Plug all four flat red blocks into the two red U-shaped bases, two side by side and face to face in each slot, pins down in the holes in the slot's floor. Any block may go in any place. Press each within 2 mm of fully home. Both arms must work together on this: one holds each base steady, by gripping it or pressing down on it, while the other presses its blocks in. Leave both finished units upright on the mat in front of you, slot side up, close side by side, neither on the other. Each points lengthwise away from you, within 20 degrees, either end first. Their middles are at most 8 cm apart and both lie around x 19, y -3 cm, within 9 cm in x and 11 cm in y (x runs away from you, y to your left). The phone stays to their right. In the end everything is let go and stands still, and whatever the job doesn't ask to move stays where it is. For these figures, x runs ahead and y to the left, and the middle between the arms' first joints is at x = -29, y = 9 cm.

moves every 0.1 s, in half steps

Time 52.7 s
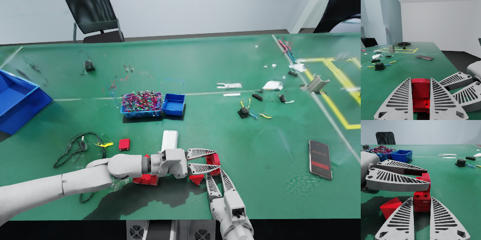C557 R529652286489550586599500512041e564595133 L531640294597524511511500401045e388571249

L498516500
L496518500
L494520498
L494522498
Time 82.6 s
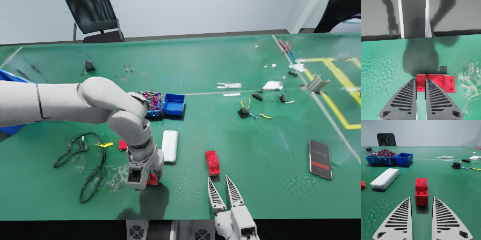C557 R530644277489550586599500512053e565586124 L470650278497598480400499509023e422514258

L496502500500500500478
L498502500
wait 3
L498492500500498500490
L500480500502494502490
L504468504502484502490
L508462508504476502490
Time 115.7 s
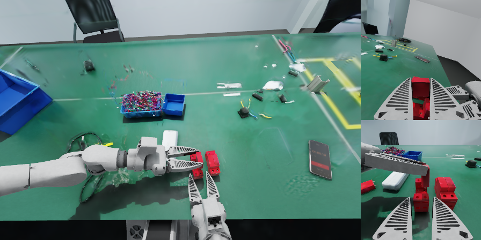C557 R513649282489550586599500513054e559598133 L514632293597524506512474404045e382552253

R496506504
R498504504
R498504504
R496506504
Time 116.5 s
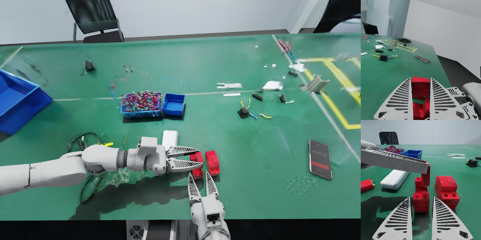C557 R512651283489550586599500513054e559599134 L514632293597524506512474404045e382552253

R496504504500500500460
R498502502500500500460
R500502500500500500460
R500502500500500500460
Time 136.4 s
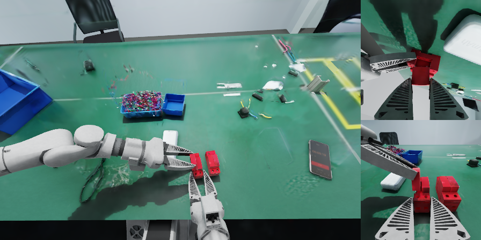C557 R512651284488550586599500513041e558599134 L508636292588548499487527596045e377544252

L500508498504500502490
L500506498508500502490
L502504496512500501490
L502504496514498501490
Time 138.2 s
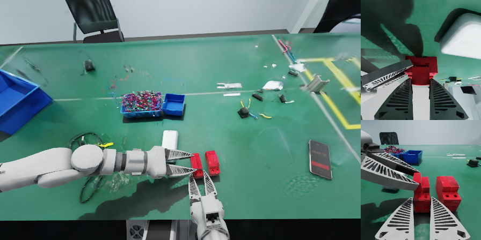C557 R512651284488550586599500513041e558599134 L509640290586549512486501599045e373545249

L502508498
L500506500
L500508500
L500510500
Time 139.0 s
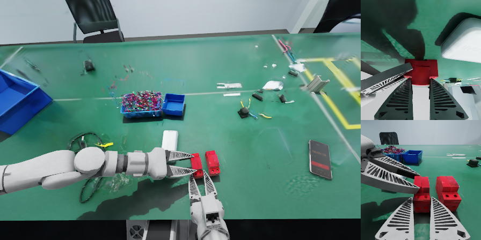C557 R512651284488550586599500513041e558599134 L509642290587549512486500599045e374547249

L496512500
L498508500
L498506500
L498506500
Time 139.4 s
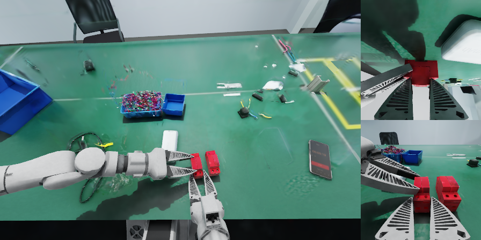C557 R512651284488550586599500513041e558599134 L509643290587548512486501599045e374548249

L498506500
L498506500
L498506500
L498506500
L498506500
L498506500
L498506500
L498506500
L498506500
L498506500
L498502500
L500500500
R500500500500500500515 L500500500498500502522
R500500500500500500515 L500500500498500502522
R500500500500500500514 L500502500500500500516
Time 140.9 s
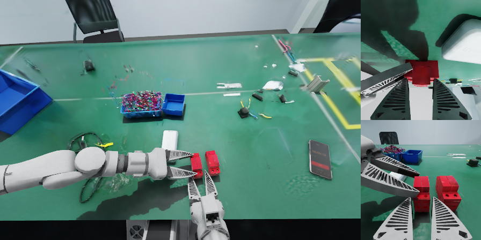C557 R512651284488550586599500513052e558599134 L509643290586549512486501599063e374547250

hold
hold
hold
hold
R502490492 L498496502
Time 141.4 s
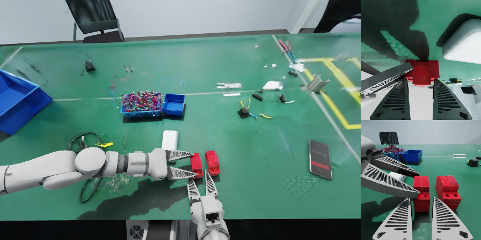C557 R512651284488550586599500513054e559599134 L509643289587549512486501599065e374547249

R503482482 L498490502
R505478478 L496486502
R505480476 L498484500
R505482476 L500484500
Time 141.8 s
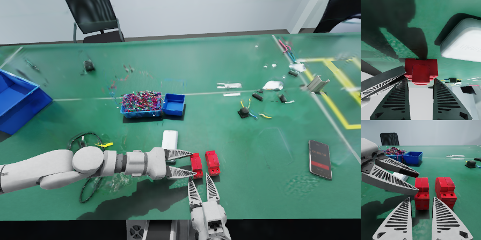C557 R512647280488550586599501513054e560596131 L508641290586549512486500599065e373546249

R503484476 L500484500
R503482480 L500484500
R505482484 L502484500
R505486484 L502486498
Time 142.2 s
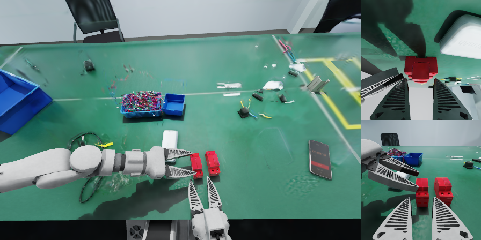C557 R513644276488550586599501513054e561592127 L508639290586549512486500599065e373545249

R503492488 L502488498
R502494496 L498486498
R504494502 L496484500
R504496502 L494482500
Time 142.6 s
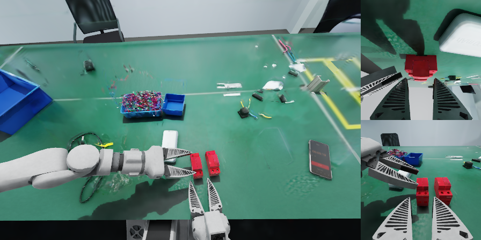C557 R513644275488550586599501513054e561591126 L507637290586549512486500599065e372544248

R504498502 L496484498
L496484498
L496486498
L496486498
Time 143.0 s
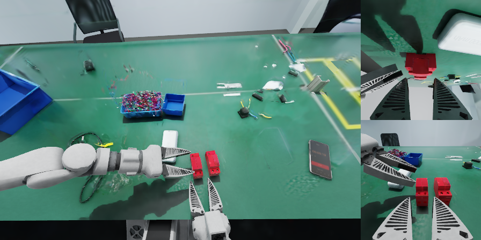C557 R513644275488550586599501513054e561591126 L506635290586549512486500599065e370543247

L498488498
L498488496
L498490496
L498490498
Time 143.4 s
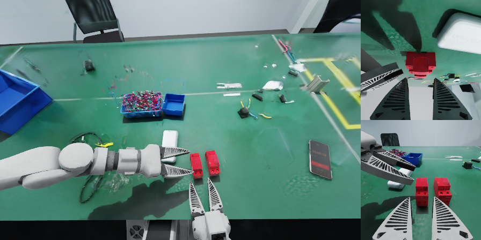C557 R513644275488550586599500513054e561591126 L505634290586549512486500599065e369542247

L500492498
L500490498
L500490496
L498490496
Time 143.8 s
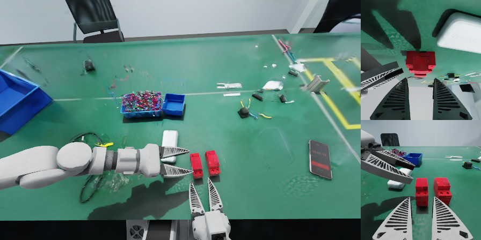C557 R513644275488550586599501513054e561591126 L505633290586549512486500599065e369541246

L498490498
L498492498
L500492498
L500490496
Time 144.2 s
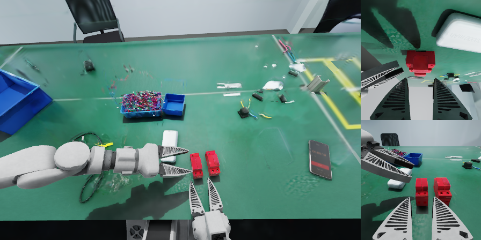C557 R513644275488550586599501513054e561591126 L504632290586549513485500599065e368540246

L500490496
L500494498
L500496498
L502496498
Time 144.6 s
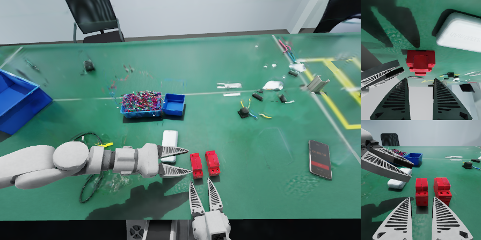C557 R513644275488550586599501513054e561591126 L504632289586549512486500599065e368540246

L502496498
L502496498
L502496498
hold
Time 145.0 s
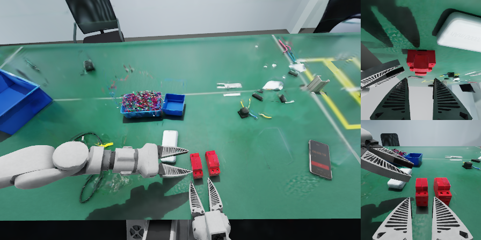C557 R513644275488550586599501513054e561591126 L504631289586549512486501599065e368540246

hold
hold
hold
hold
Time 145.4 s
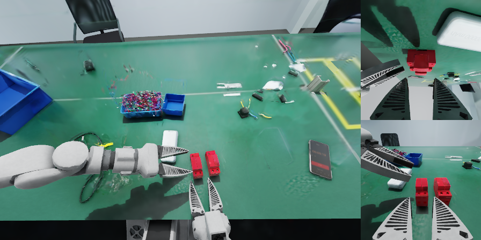C557 R513644275488550586599501513054e561591126 L504631289586549512486501599065e368540246

hold
hold
hold
hold
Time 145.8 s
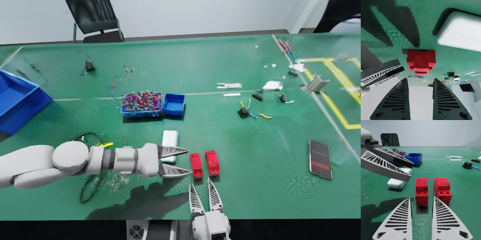C557 R513644275488550586599501513054e561591126 L504631289587549512486501599065e368540246

done
